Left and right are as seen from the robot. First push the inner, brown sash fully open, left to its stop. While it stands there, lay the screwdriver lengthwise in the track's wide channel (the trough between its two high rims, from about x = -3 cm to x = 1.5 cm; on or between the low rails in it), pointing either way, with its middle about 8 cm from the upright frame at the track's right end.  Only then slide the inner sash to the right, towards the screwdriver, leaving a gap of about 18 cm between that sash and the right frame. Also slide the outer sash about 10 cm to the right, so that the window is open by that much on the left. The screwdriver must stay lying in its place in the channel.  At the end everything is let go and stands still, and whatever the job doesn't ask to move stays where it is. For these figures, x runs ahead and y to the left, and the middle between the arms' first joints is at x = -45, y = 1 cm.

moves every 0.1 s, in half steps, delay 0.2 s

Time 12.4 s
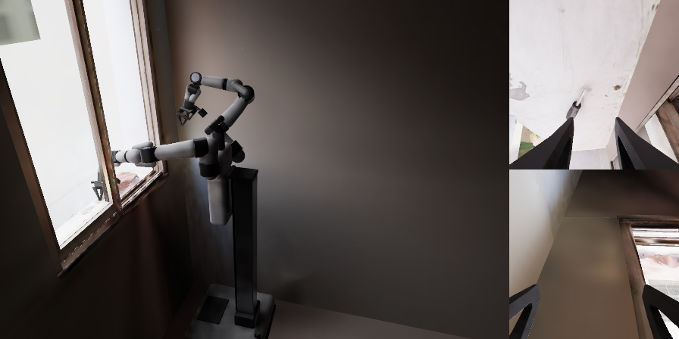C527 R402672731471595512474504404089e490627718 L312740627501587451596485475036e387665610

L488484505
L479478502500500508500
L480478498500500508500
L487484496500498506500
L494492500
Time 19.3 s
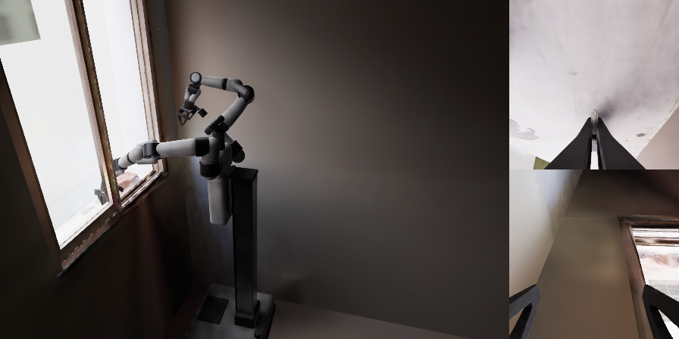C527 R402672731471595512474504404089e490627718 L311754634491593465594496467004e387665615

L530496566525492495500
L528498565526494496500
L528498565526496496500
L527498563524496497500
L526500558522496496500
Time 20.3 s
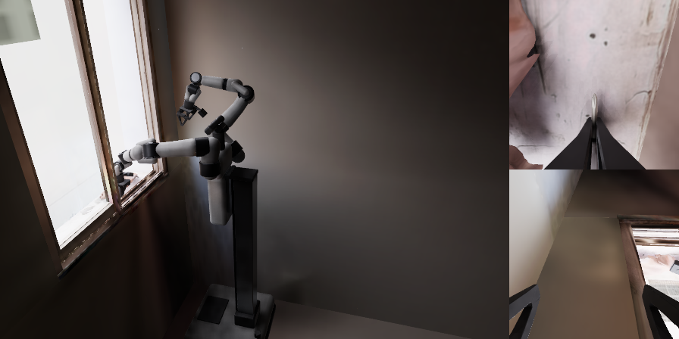C527 R402672731471595512474504404089e490627718 L323753661500600499597500474004e387664613

L512502522509500499500
L510502522509500499500
L514502523507500496500
L514502523507500496500
L514502523507500496500
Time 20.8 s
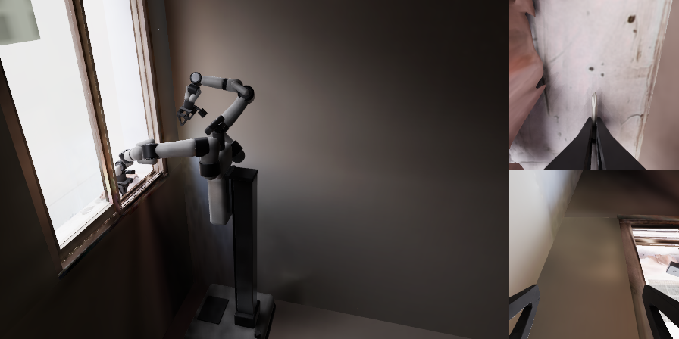C527 R402672731471595512474504404089e490627718 L324753665501600505597501475004e387664613

L514502523507500498500
L514502521507500498500
L513502519505502497500
L509502511503502497525
L508502507503502497525
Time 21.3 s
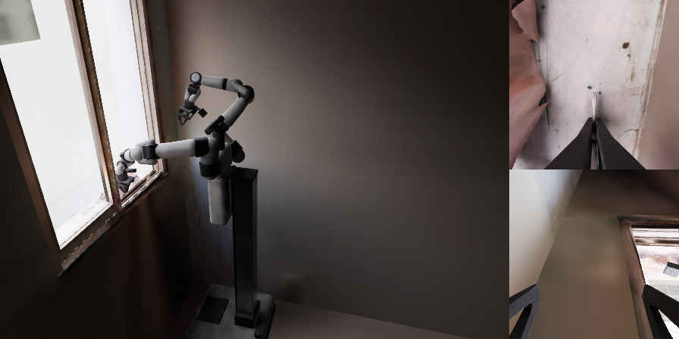C527 R402672731471595512474504404089e490627718 L326753669501600509597501475008e387665612

L505500506502500499516
L505498506
L505498506
L503498503
hold
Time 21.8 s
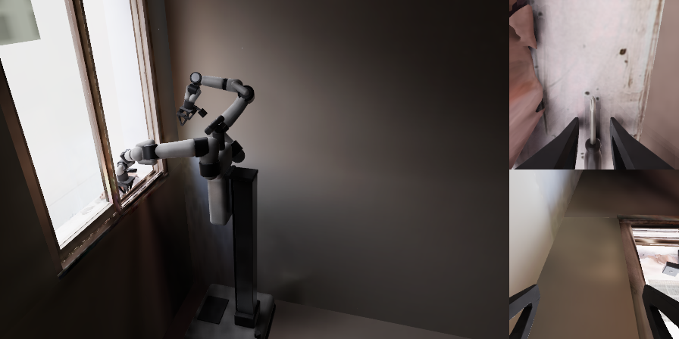C527 R402672731471595512474504404089e490627718 L326754669502600509597501475028e386665612

hold
hold
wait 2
L492498485
L486496471502502499500
L482496457504500499500
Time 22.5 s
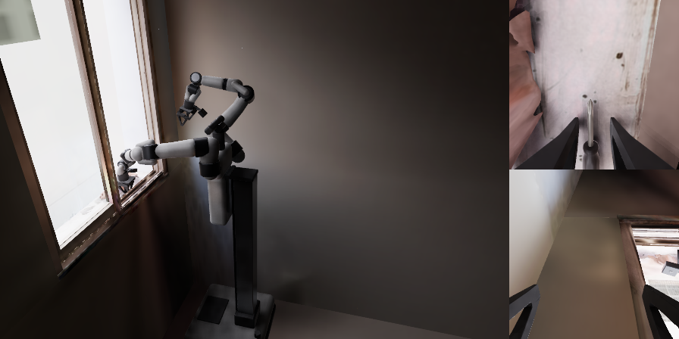C527 R402672731471595512474504404089e490627718 L326753669503599511597500474028e387665611

L484500455
L488502463502498499500
L494502473504500499500
L499504483
L495504482
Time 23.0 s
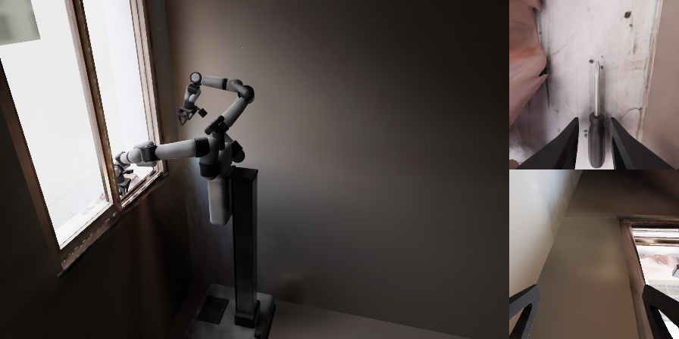C527 R402672731471595512474504404089e490627718 L324753663504599515597501474028e387664607

L496506484501500498500
L495506482
L492506477
L492506477502498501500
L491504481
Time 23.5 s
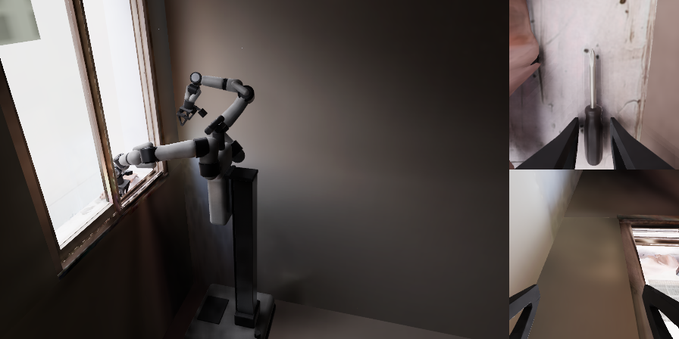C527 R402672731471595512474504404089e490627718 L324753660505598517597500474028e387665604

L495502484
L496502493
L496502493
L496502493
L496502493
L496502493
L497502495
L497502495
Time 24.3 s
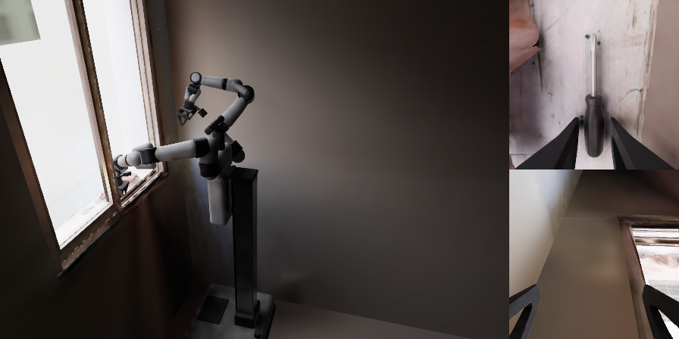C527 R402672731471595512474504404089e490627718 L323753658505598518597500475028e387665603

L499502496
hold
hold
L499502498
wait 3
L501502498498500499479
L501502498498500499479
L502496499500500500490
L503496503500500500491
L502496501500500500491
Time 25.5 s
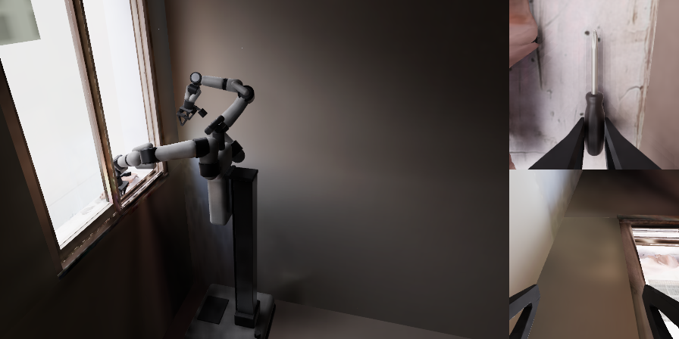C527 R402672731471595512474504404089e490627718 L323754658504598518597500475017e387665603

L501496502501500498491
L501496502
L501496502
L501496502
L501496504
L501496502
L501498502
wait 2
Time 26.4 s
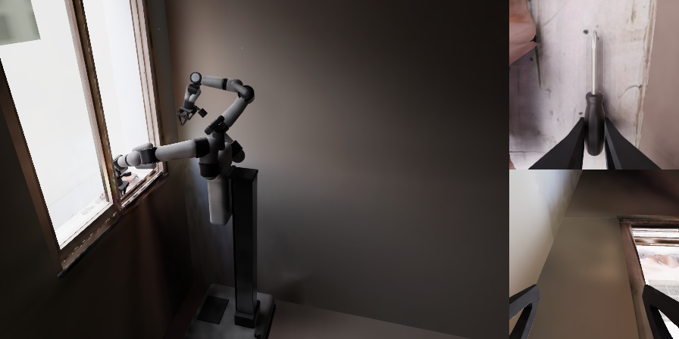C527 R402672731471595512474504404089e490627718 L323754658504598517597500475017e388664603

hold
L499476502
L499454502
L497422503
L498404508
L520416531
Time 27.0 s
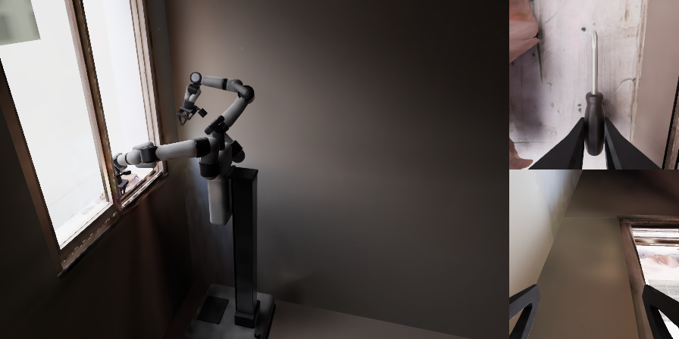C527 R402672731471595512474504404089e490627718 L323744657505598517597499474017e390660603

L540436552504500501490
L555468565
L551488564504502501490
L548498561
L530498539
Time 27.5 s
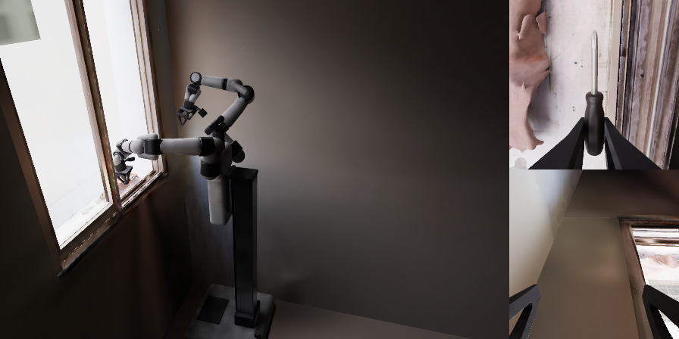C527 R402672731471595512474504404089e490627718 L332734667506598518597499475017e393654603

L531494541504500501490
L539496550
L550496561504500499490
L534496546
L531500541
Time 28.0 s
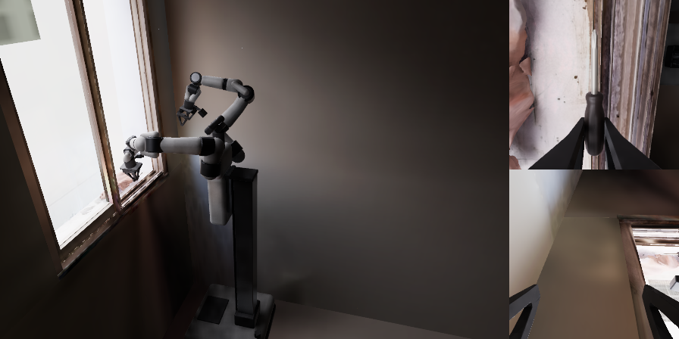C527 R402672731471595512474504404089e490627718 L342734678506598521597499476017e393653606

L535504542503500503490
L541504550
L530502539
L516514524
L511522518
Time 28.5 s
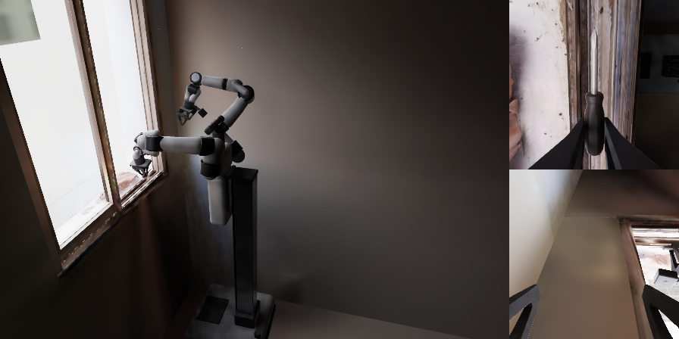C527 R402672731471595512474504404089e490627718 L350735688506597523597500474017e392653610

L513526519
L512520516
L507516511
L503516505
L503516505
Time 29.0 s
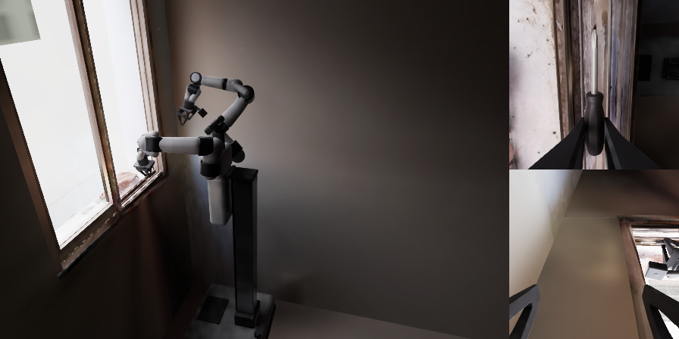C527 R402672731471595512474504404089e490627718 L352739691506597523596500474017e391655613

L500516506
L499516504
L499516502
L498510499500498500514
L498504499500498500507
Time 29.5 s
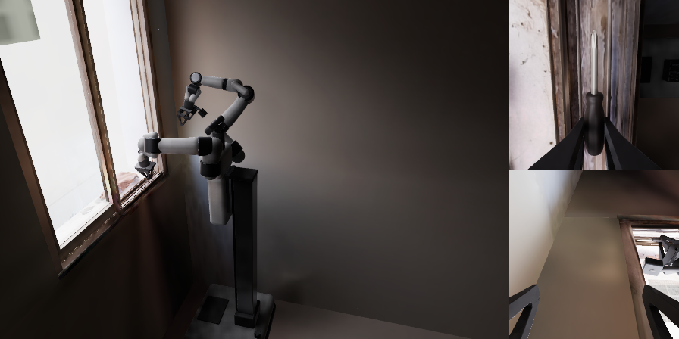C527 R402672731471595512474504404089e490627718 L352742693506597523596500474017e390657614

hold
hold
hold
hold
hold
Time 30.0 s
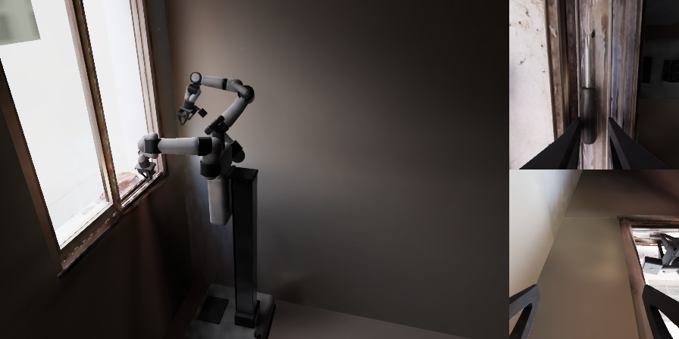C527 R402672731471595512474504404089e490627718 L352742693507597523597500474024e390657614

hold
hold
hold
L499482496
L498460493
L493434475498500501500
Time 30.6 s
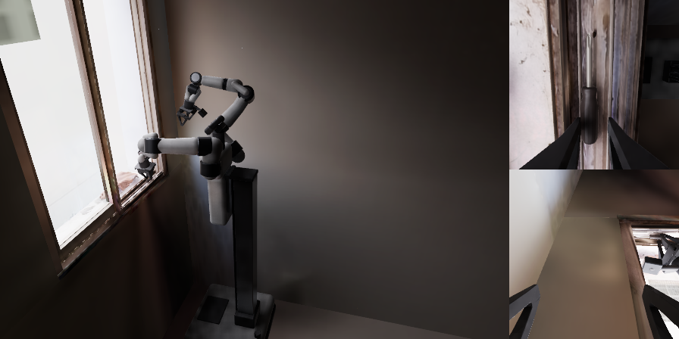C527 R402672731471595512474504404089e490627718 L352742692506597523597500475024e391656613

L491420455493500502500
L485440439484500505509
L481466431475500507509
L489488442476500503506
L490490445475498505509
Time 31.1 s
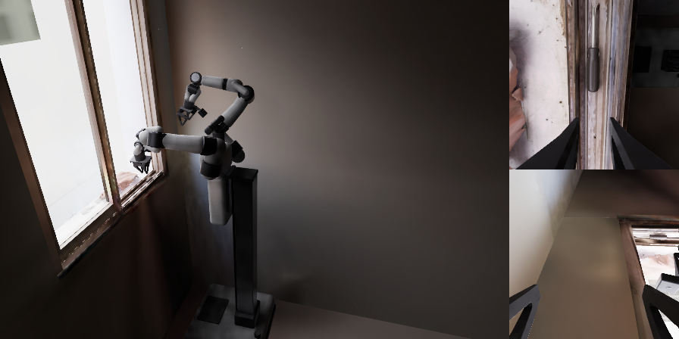C527 R402672731471595512474504404089e490627718 L349729681503599513597500476031e396648611

L484488436470498508509
L486490450477500506505
L486488452477500506509
L486490437471500506509
L487490448477500506505
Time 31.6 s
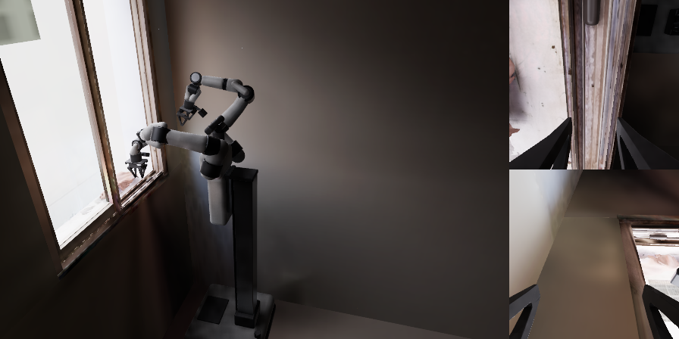C527 R402672731471595512474504404089e490627718 L345728665499599489597499478045e401643613

L486488452477500506509
L483488438471498506509
L487490448477498506505
L488490450477500506509
L485488439471500506509
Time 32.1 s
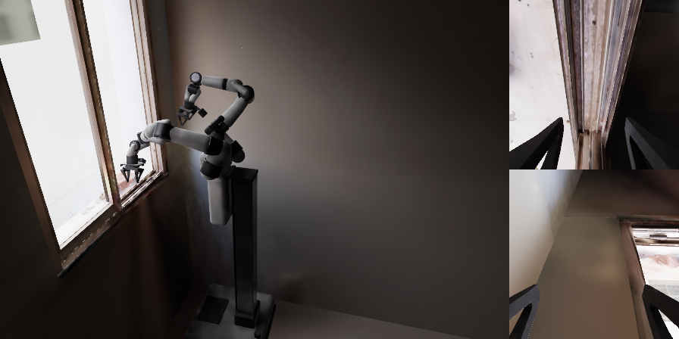C527 R402672731471595512474504404089e490627718 L342727651495595470598499480055e403641615

L489492448475498505505
L487488452477498506509
L485488441471498506509
L486490450477498506505
L487492452482500503506
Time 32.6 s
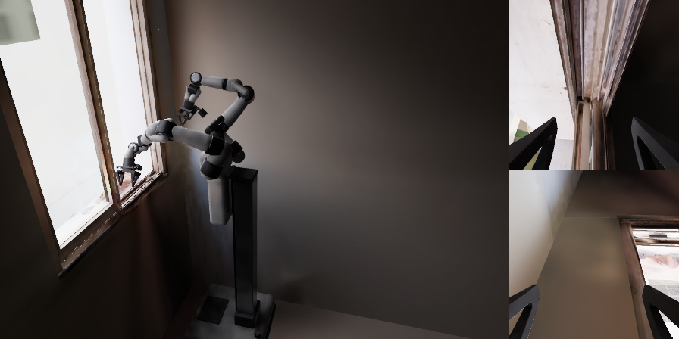C527 R402672731471595512474504404089e490627718 L337725635490584447598499481070e405640617

L487490448484500504506
L488494444485500502500
L490496457494500500500
L492496464
L491498468
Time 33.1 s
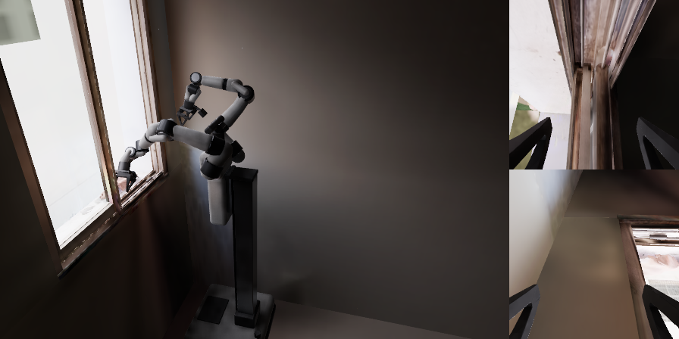C527 R402672731471595512474504404089e490627718 L335724624489578439598500482075e405641617

L491498474e496502472
L495500482e496504474
L504506487
L505506489
L502504488
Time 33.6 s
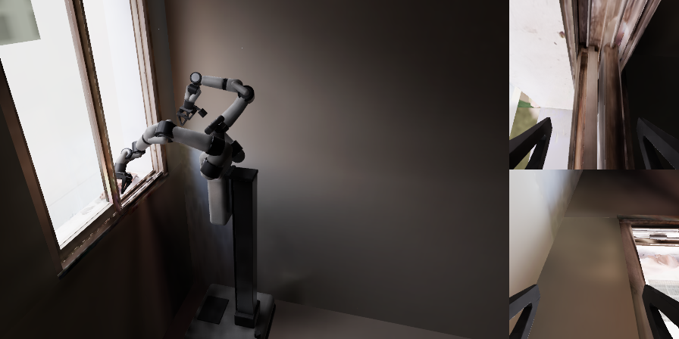C527 R402672731471595512474504404089e490627718 L332723618488578439598502482075e405640612

L500504485
L500504485
L501504490
L501504496499504498460e495506484
L502504499499504498460e494506486
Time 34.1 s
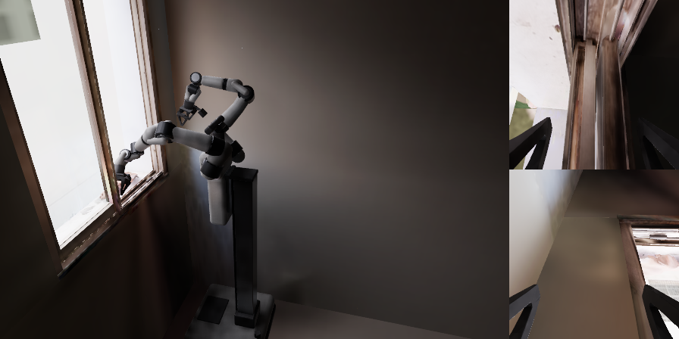C527 R402672731471595512474504404089e490627718 L332723615488578439599501483075e405641610

L508506500499500496465
L502504501501500498479
L502504501501500498479
L504504501501500498479
L503504503
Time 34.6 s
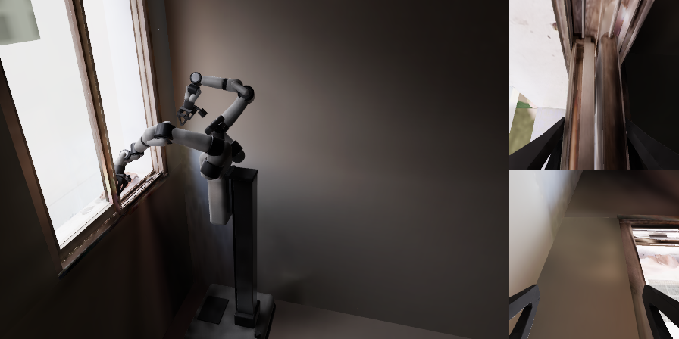C527 R402672731471595512474504404089e490627718 L332723615488578438598501482049e405641609

L502504501
L502504501
L501504502
L502504501
L501504502
L501504502
L503504503
L501504502
L501504502
L501504502
L501504502
L503504503
L507504519
L509504532
L508502534
L509502538
L510502543
L511502547503506497490
L512502550503506497490
L513502554503506497490
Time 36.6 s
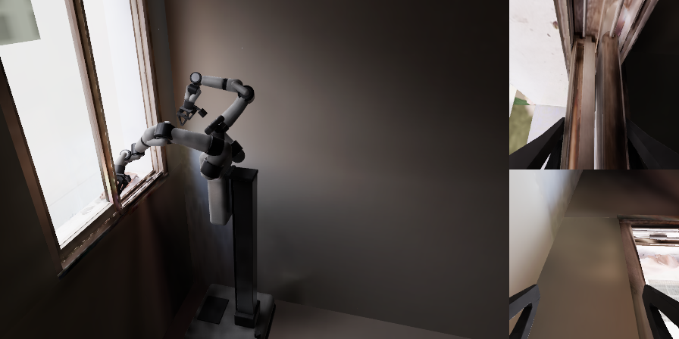C527 R402672731471595512474504404089e490627718 L332723615489576436599501484049e404641611

L513502559503506497490
L516502564505506497490
L518502572505506497490
L518502577505506497490
L521502588506506495490
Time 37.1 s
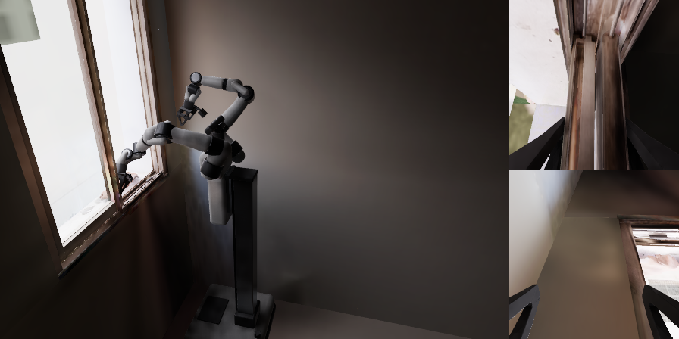C527 R402672731471595512474504404089e490627718 L333723619489576436599501484049e404642614

L523502597507506496490
L525502602509508497490
L525502602509508497490
L521502582507508496490
L519502573506510495490e509498540
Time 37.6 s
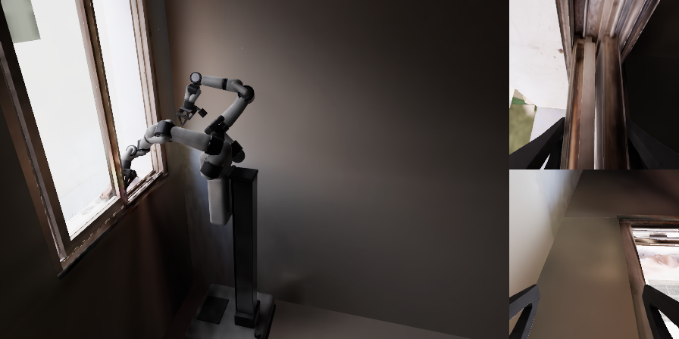C527 R402672731471595512474504404089e490627718 L336723632489577437599502485049e403642619

Re500500500 L513502552504506495490e504500526
L514504550504506495490
Re500500500 L512502543505506497490e497504510
L512502550505506497490
Re500500500 L513502548505506497490e496504511
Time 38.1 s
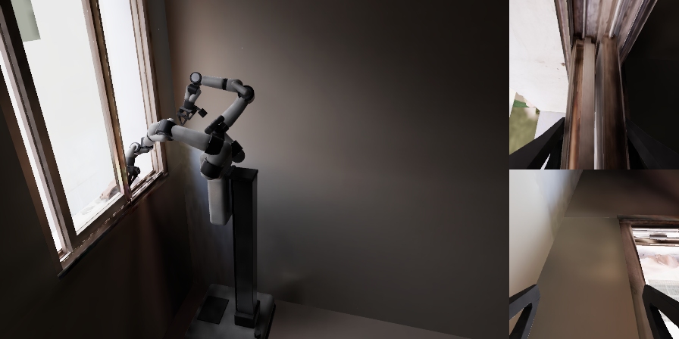C527 R402672731471595512474504404089e490627718 L338723638490578438599501485049e403643624

L513502552505508497490
L509502538505508497490
L506502527505508497490
L504502520505508497490
L504502516503508497490e510492507
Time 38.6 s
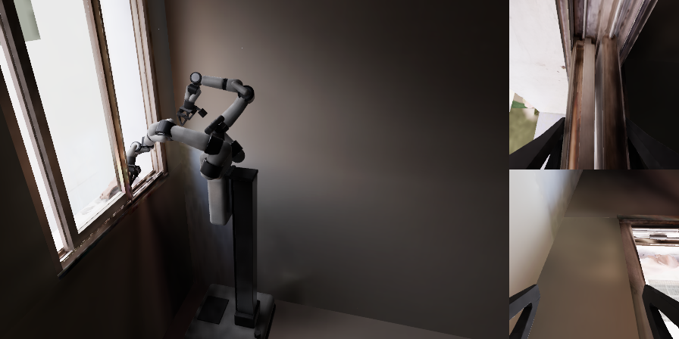C527 R402672731471595512474504404089e490627718 L338723640490578438599501485049e403643624

L501502509502508499490e510492507
L502502507501506498490
L502500507
L502502507
L502502507
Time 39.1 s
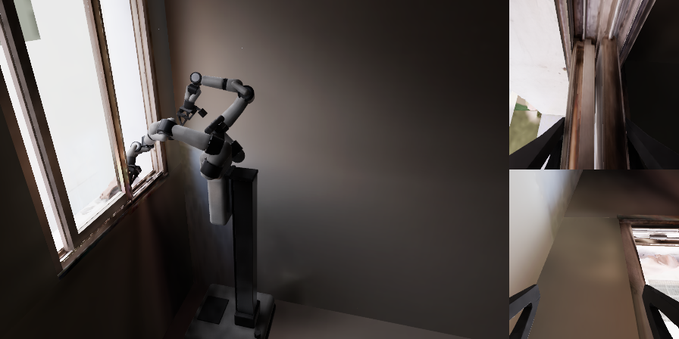C527 R402672731471595512474504404089e490627718 L338723640489579439599501483049e404642624

L502502507
L502502507
L502502507
L502502507
L500500506
L500500506
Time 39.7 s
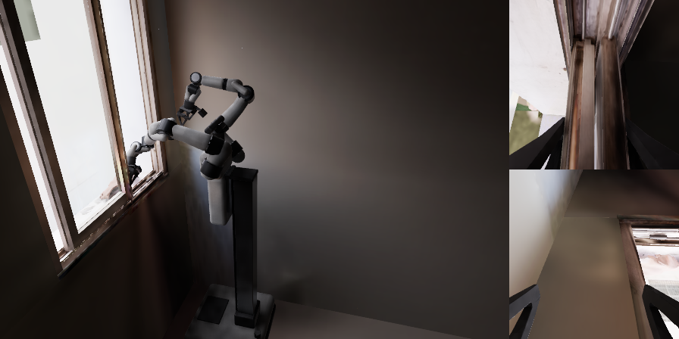C527 R402672731471595512474504404089e490627718 L338723640489579439598500482049e404642624

L500500506
L500500506
L501500504
L502500507
L500500506502502499514
L501502504502502499513
L501500504500500500511
L502500494
L501500496
L500498494
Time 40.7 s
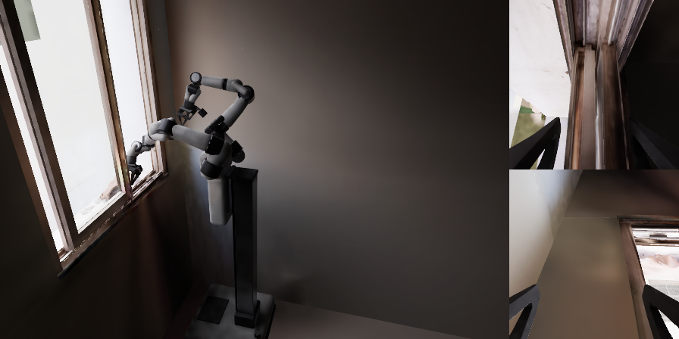C527 R402672731471595512474504404089e490627718 L339723642488579440598500480060e404642624

L506494521516502496500
L513492548529508494500
L520488552526520496500
L526484539518528497500
L530484520506532502496
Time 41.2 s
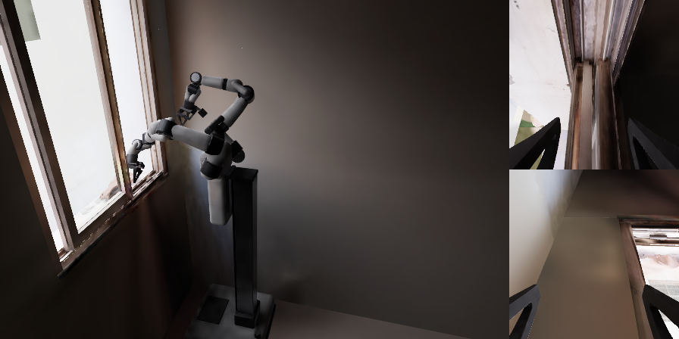C527 R402672731471595512474504404089e490627718 L342722649487587453596499472060e406639620

L525480501496534507500
L525482493489536509494
L524482491488536511500
L524482491488536511494
L524482491489536509500
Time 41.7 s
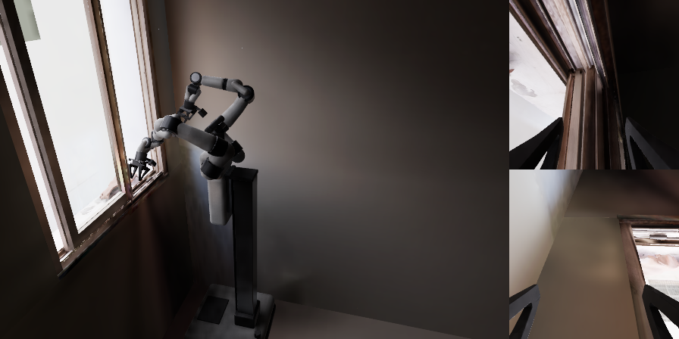C527 R402672731471595512474504404089e490627718 L349720649472585455586501448053e414634614

L518482489491538510495
L516482488493538510500
L512482483493536508500
L509482484493538508500
L504482480496538507495
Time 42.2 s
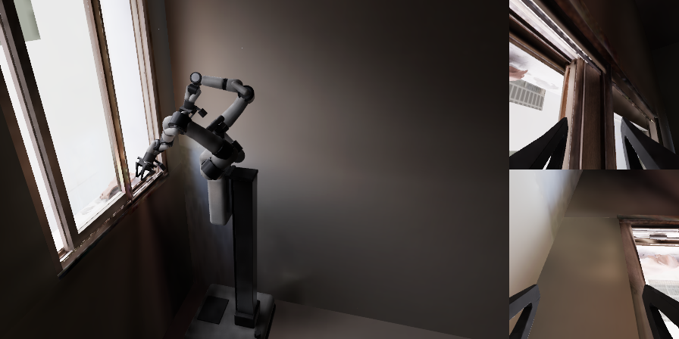C527 R402672731471595512474504404089e490627718 L355717646453578460565500424047e425629607

L504484480498538506495
L499484477500538506500
L497484476500538506500
L495484475500538506500e538518430
L496484478501538504500e536524425
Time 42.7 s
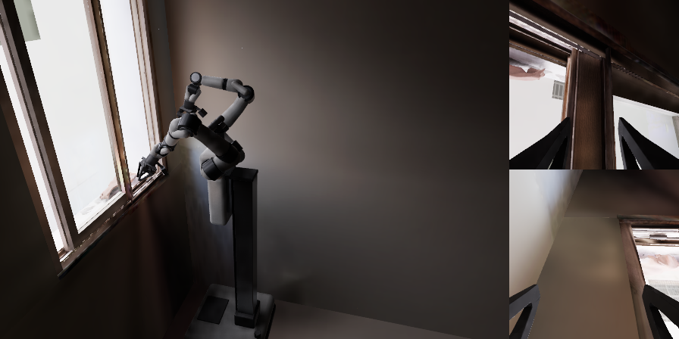C527 R402672731471595512474504404089e490627718 L355714639438575476536500407042e436628594

L497488474501536502495
L496488472501536504495
L492482477501538504495e531534439
L490482478501538504500e524540436
L475484478503534503500
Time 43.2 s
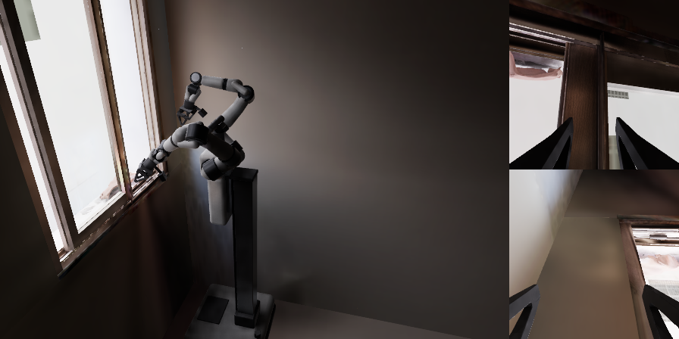C527 R402672731471595512474504404089e490627718 L355712633431573498502499400037e445633581

L471488485501532502500
L478494489499520502500
L486500498500510500495e482518476
L485500502500506500495e477520474
L484502499501504498500
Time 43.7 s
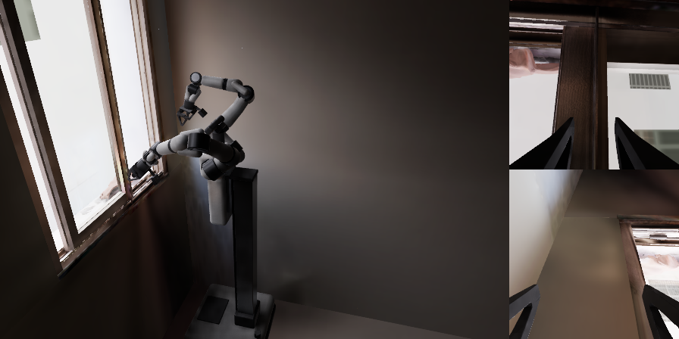C527 R402672731471595512474504404089e490627718 L349708631430570515479500402034e446638573

L489508496
L482496503498506499500
L483494507499508502500e481508492
L488498505e481512488
L495504496501500498469
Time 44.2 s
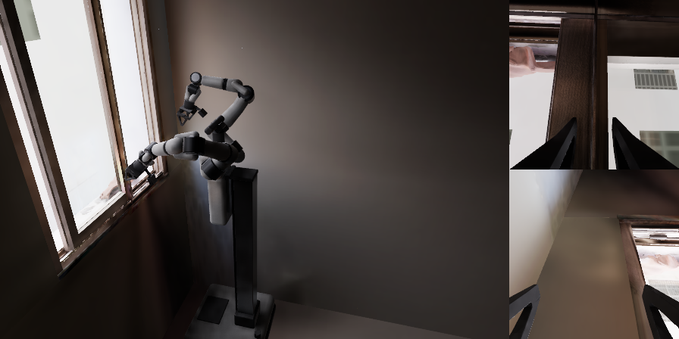C527 R402672731471595512474504404089e490627718 L345707632431570518475500403031e442640571

L503510497497500497469
L502502499498502499484
L501500502501502498494
L503502503501502498494
L503502503498502499494
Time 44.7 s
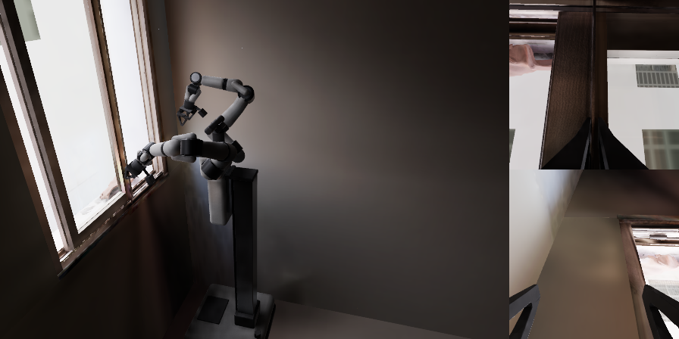C527 R402672731471595512474504404089e490627718 L344708631431570517476500403007e440641570

hold
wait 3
L503500511
L506500521
L509500532
L512500543
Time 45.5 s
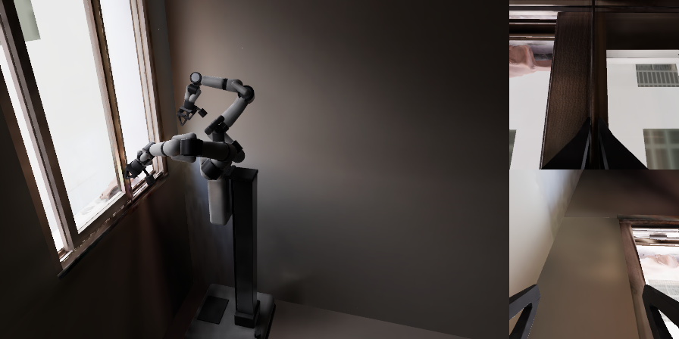C527 R402672731471595512474504404089e490627718 L344708631431570516476499403007e439641570

L516500557
L517500562
L519500569e473494515
L520500571e472492516
L519500573
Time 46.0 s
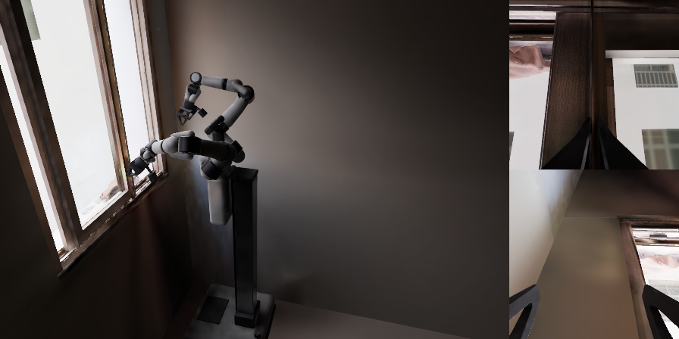C527 R402672731471595512474504404089e490627718 L346708641431571515477498403007e436639573

L519500573
L514500550
L513500546
L510500541
L513500546
